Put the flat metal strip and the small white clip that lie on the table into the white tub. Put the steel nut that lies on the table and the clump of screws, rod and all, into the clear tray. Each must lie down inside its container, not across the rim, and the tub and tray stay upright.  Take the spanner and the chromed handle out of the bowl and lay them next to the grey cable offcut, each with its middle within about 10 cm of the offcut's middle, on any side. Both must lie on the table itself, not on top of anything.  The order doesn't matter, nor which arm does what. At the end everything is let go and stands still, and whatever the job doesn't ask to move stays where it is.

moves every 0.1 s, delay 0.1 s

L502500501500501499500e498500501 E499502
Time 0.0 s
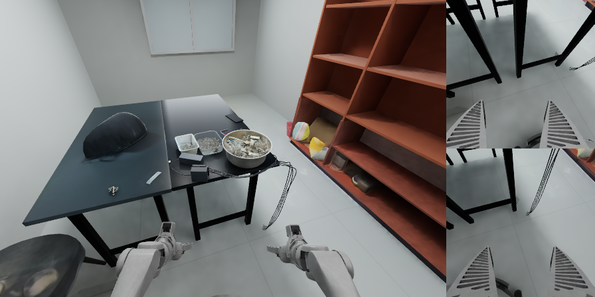C536 R565712349502586551600499498119e552608231 L448710351499586550600501500119e436607231 E500536

L506500502500503497500e491499504
L511500504499506495500e482497509
L514499504498509492500e473495514
L514497502497511490500e465492518
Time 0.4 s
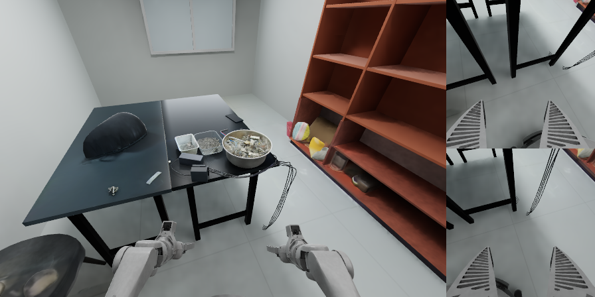C536 R565712349502586551600499498119e552608231 L452710352508586550600495494119e431606233 E500536

L512493499495512489500e459487522
L508488495494513488500e454482525
L502481492493513488500e451476526
L495474487492512487500e450469527
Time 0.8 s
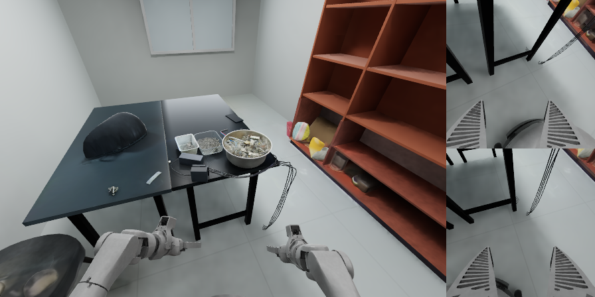C536 R565712349502586551600499498119e552608231 L461706350533586540594474478119e415601242 E500536

L488464485491511486500e450462526
L480454483490510487500e452455526
L475443484490507487500e455450524
L471434487490504486500e460445520
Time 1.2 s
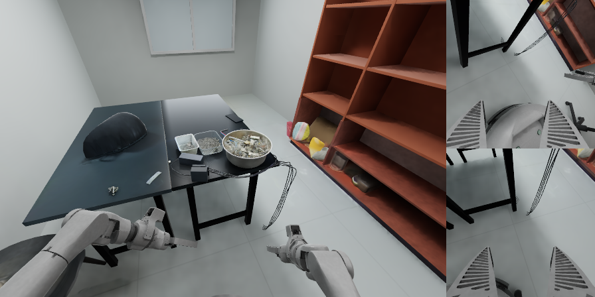C536 R565712349502586551600499498119e552608231 L460689342557579521581450469119e396585252 E500536

L469427490491502487500e465442517
L469419494492501487500e471441513
L471416497493499488500e477442509
L473415503495497488500e482445505
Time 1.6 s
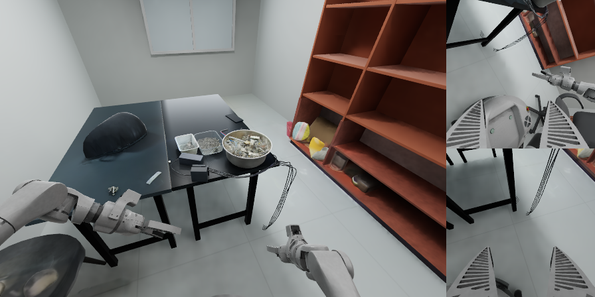C536 R565712349502586551600499498119e552608231 L452656337575566509566429475119e383563258 E500536

L476420504496497489500e488450502
L480427505498496491500e492456500
L484437506499496493500e494464498
L487455503499497495500e497474499
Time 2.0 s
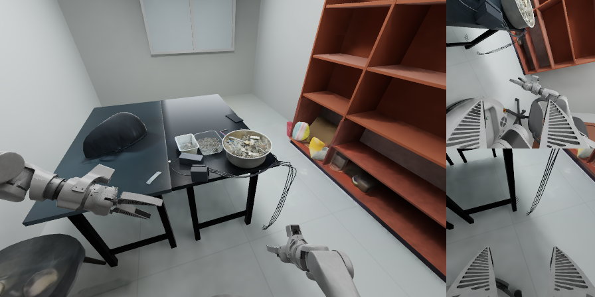C536 R565712349502586551600499498119e552608231 L445624338584553510554418481119e378545259 E500536

L492473502499498497500e499484500
L496490501e500494501
L499497501
hold
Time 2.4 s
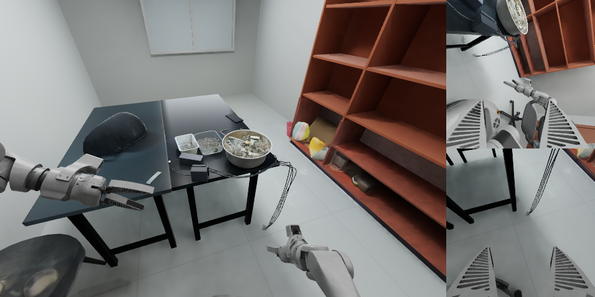C536 R565712349502586551600499498119e552608231 L442615339586550511551416483119e377539259 E500536

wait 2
R496498505501499501500e502501503
R484490518502496503500e508502509
R467478536504491506500e516503520
R457467550505486507500e524503531
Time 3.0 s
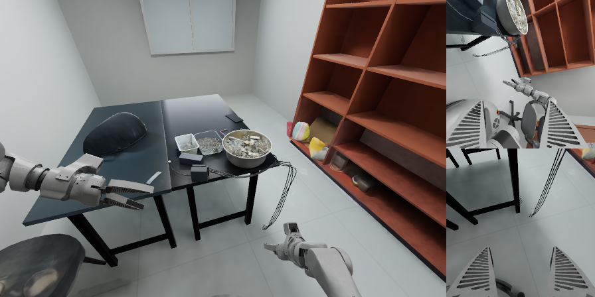C536 R559710353497585552600503502119e554608233 L442614339586550511551416483119e377539259 E500536

R451458554505482507500e531501540
R450451552505479507500e538498547
R455448543503478507500e545492552
R467448531500478505500e550484557
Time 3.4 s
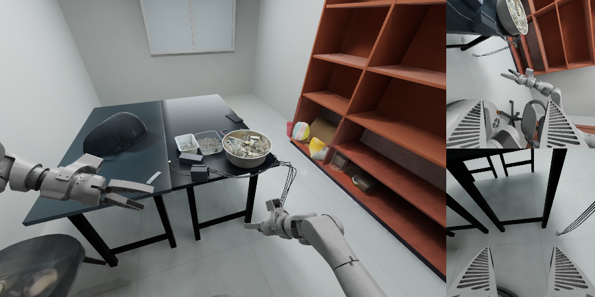C536 R535694370471580552594515530119e567607248 L442614339586550511551416483119e377539259 E500536

R485450519497479502500e554475558
R506453509494481500500e556465557
R528454500491485499500e557455551
R547453494489490498500e557447544
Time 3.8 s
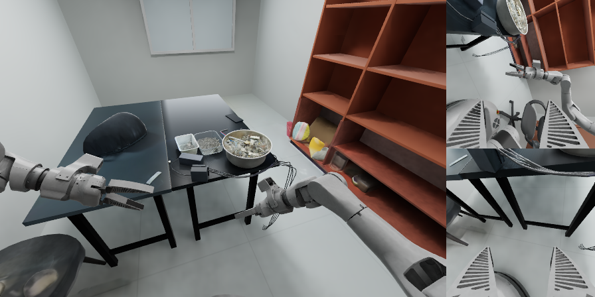C536 R526676371452581532579525555119e588597268 L442614339586550511551416483119e377539259 E500536

R561449490488495498500e555441534
R569443489487501499500e552438523
R569437488487506502500e547437512
R564432488488509504500e542440502
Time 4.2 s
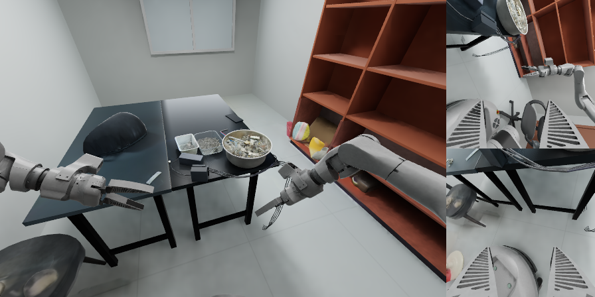C536 R545657360448585511575539554119e609575279 L442614339586550511551416483119e377539259 E500536

R557431489490512506500e536445493
R546432491492513508500e530452487
R537438493494512508500e523461484
R527445497497511508500e517470484
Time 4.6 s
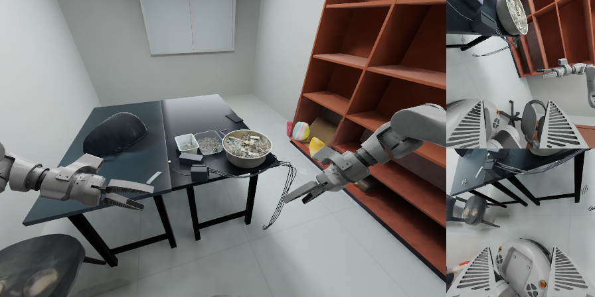C536 R563632352441580505576554535119e622555277 L442614339586550511551416483119e377539259 E500536

R518457498498509507500e513478485
R512475499499506504500e507487491
R506486503501503501500e503495496
R503496502
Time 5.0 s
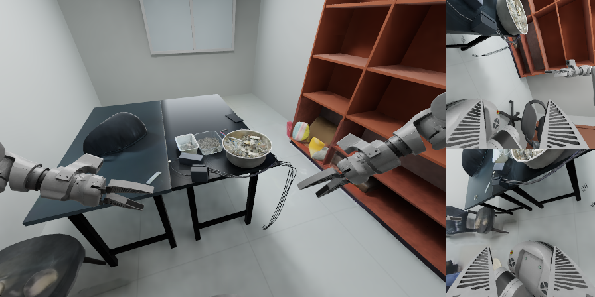C536 R569618351435576509575561526119e627548272 L442614339586550511551416483119e377539259 E500536

hold
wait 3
B505498504
B509496507
B514494510
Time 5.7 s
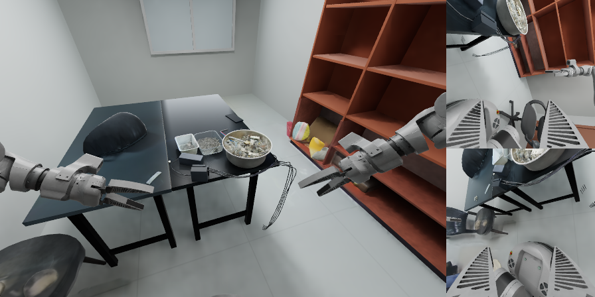C536 R570618351435576509575561526119e627547272 L442614339586550511551416483119e377539259 E500536

B517493512
B519491513
B520491513
B520490513
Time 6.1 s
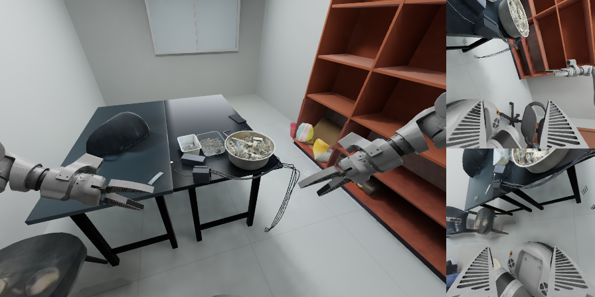C536 R572619351435576509575561526119e629548272 L444615339586550511551416483119e379540259 E500536

B520490514
B520490514
B520490513
B520491513
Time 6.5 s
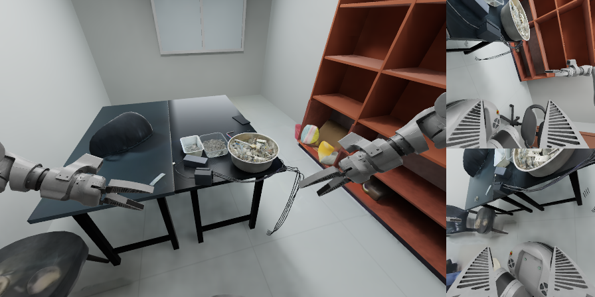C537 R571618351435576509575561526119e628547272 L443614338586550512551416483119e378538258 E500536

B520491513
B520491513
B520490513
B520490513
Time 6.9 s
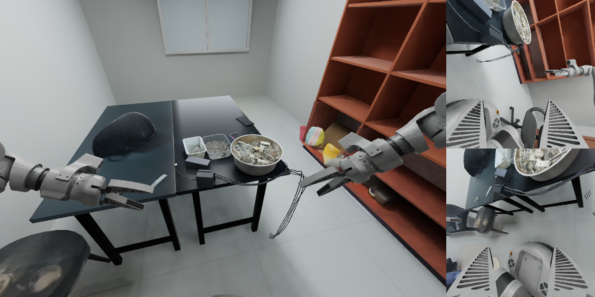C536 R574619350435576509575561526119e632548271 L447615337586550512551416483119e382540256 E500536

B520490514
B521490514
B521490513
B520490513
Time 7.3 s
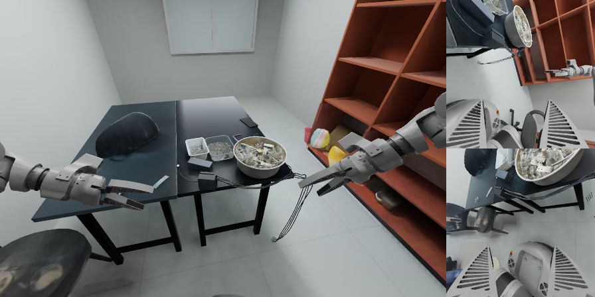C536 R572614353435576509575561526119e630544274 L445611341586550512551416483119e380535260 E500536

B520490513
B520490513
B520490514
B520490514
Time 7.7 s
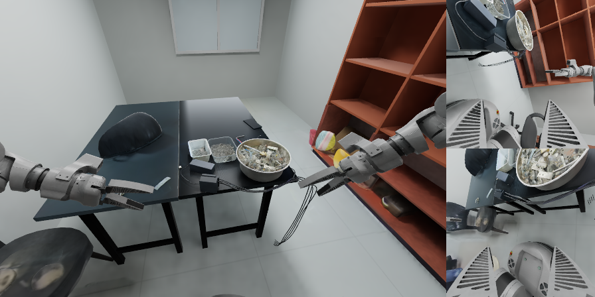C536 R569617353435576509575561526119e626546274 L441613340586550512551416483119e377538260 E500536

B520490513
B520490513
B520490513
B520490514
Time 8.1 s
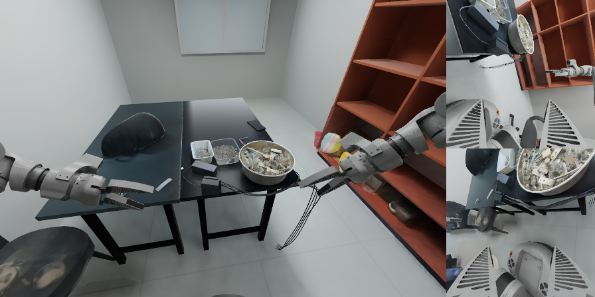C536 R569617353435576510575561525119e626547273 L442614341586550511551416483119e376538262 E500536

B520490514
B520490513
B520490513
B520490513
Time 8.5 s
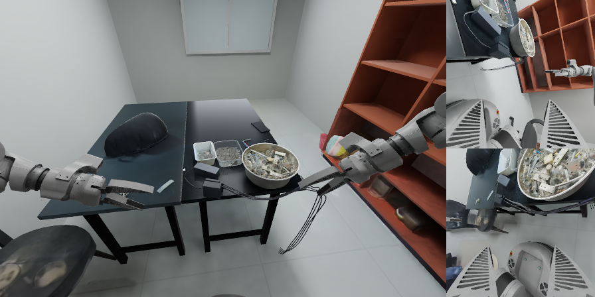C536 R569617354435576508575561527119e627546275 L442613340586550513551416484119e378538258 E500536

B520490513
B520490513
B520490513
B520490514
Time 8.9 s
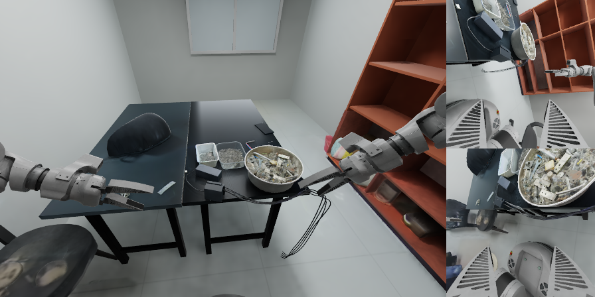C536 R572617353435576509575561526119e630547273 L445614340586550512551416483119e380538260 E500536

B520490514
B519490514
B519490513
B519490513
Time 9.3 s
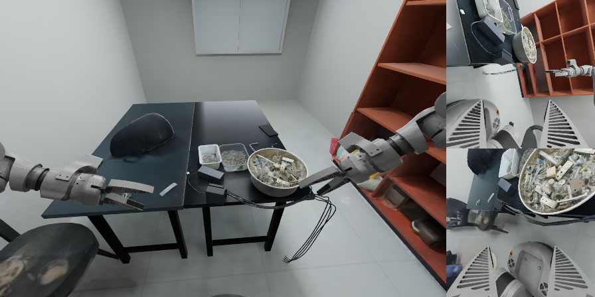C536 R571615352435576509575561525119e628545273 L443612341586550511551416483119e378536261 E500536

B520490513
B520490513
B520490513
B520490514
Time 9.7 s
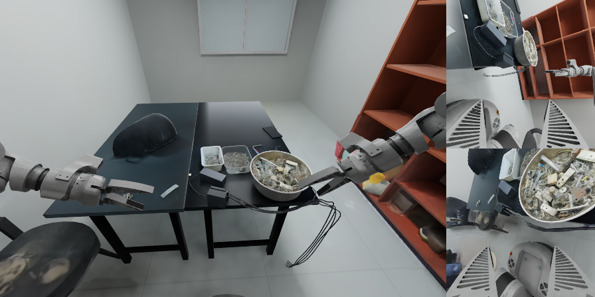C536 R568616351435576509575561526119e625545272 L441612339586550511551416483119e375537259 E500536

B520490514
B519490514
B519490513
B519490513
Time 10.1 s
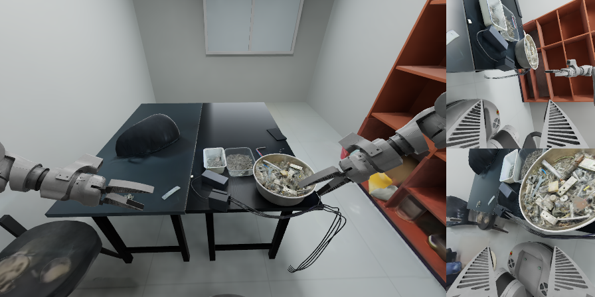C536 R570619351435576509575561526119e627549272 L443616339586550512551416483119e378540259 E500536

B519490513
B520490513
B520490514
B520490514
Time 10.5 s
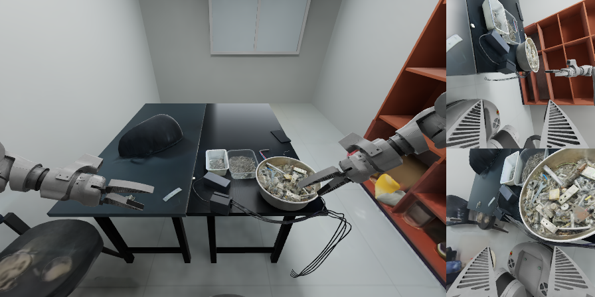C536 R570616354435576509575561526119e628546275 L443613341586550512551416483119e378537261 E500536

B520490513
B519490513
B519490513
B519489513
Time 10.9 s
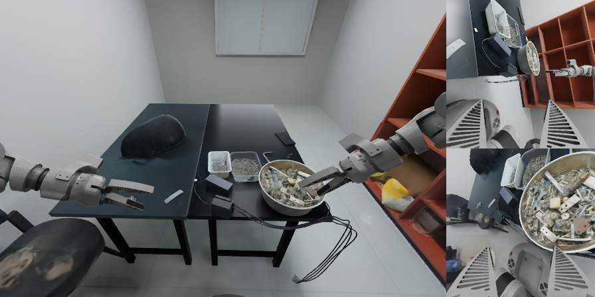C536 R572619354435576508575561527119e630549276 L444616340586550513551416484119e380540259 E500536

B519489514
B520489513
B520490513
B520490514
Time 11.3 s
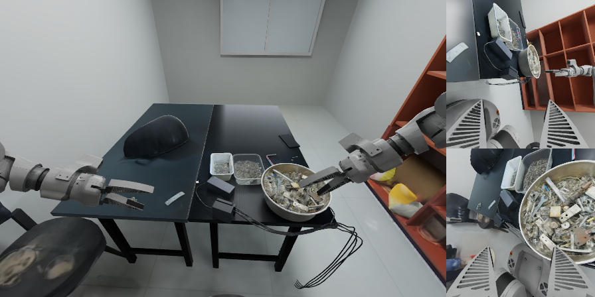C536 R573617353435576509575561526119e631546275 L445613340586550512551416484119e381538259 E500536

B519490514
B519490514
B519490513
B519490513
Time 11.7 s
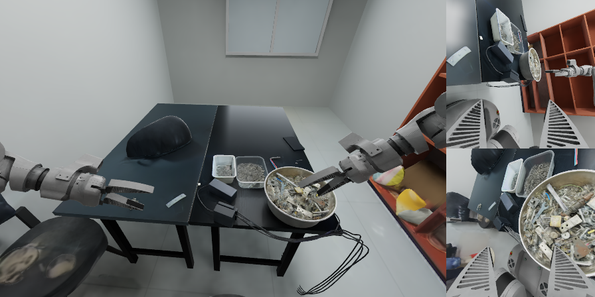C537 R572620351435576509575561526119e629549272 L444616339586550511551416483119e379541258 E500536

B519490513
B519490513
B520490513
B520490513
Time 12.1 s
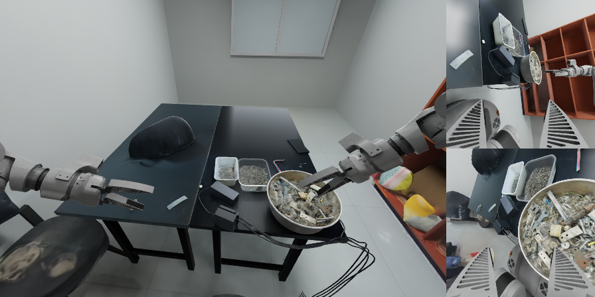C536 R569615352435576509575561526119e627545274 L442612339586550512551416484119e378536258 E500536

B520490514
B520490514
B519490514
B519491513
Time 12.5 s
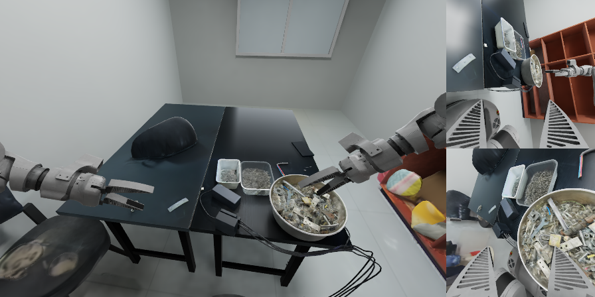C535 R571619350435576509575561526119e629548271 L444615337586550512551416484119e379540256 E500536

B519491513
B520491513
B520491513
B520491513
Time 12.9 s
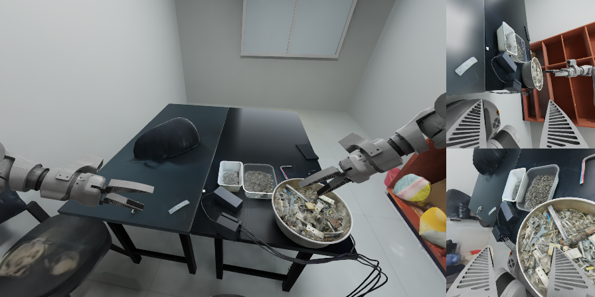C535 R569617354435576509575561526119e627546275 L442613340586550512551416484119e378538260 E500536

B520492513
B520492513
B521492513
B521493513
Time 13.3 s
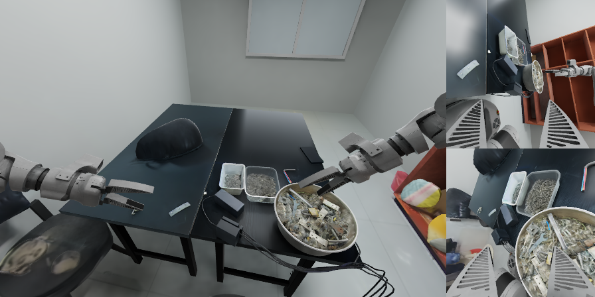C536 R571617352435576509575561526119e629546273 L444613339586550512551416484119e379538258 E500536

B521493514
B521493514
B521493513
B521493513
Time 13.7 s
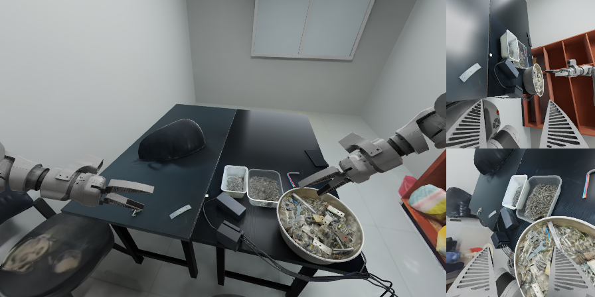C537 R567617348435576509575561526119e625547269 L440614335586550512551416483119e375538255 E500536

B521493513
B521493513
B521493514
B521493513
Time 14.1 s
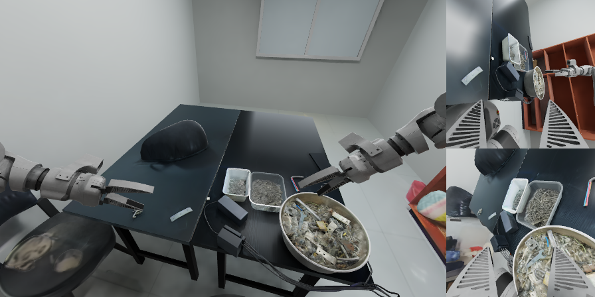C536 R568620352435576509575561526119e626550273 L441617339586550512551416483119e376541259 E500536

B521493514
B521493513
B521493513
B521493514
